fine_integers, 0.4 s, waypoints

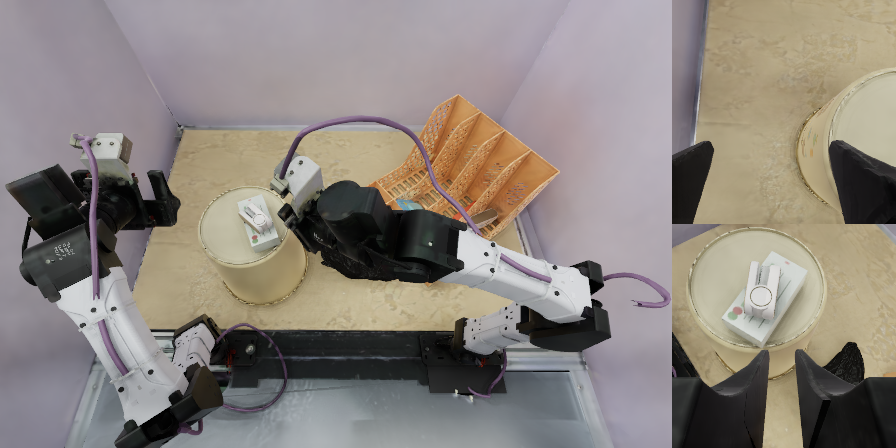R 168 84 373, 57 73 -37, 81 -58 8, 20. L 225 362 339, 86 0 -51, 0 -100 1, 87. Camera -110 11 857, 48 -1 -88, 0 -100 1
16812,8418,37293,-20061,-10939,-14176,2031,22550,36164,33933,27243,69,15578,8718

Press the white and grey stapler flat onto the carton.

16286,7764,37408,-20107,-10716,-14150,1950,22544,36211,33953,27273,16,15457,8820
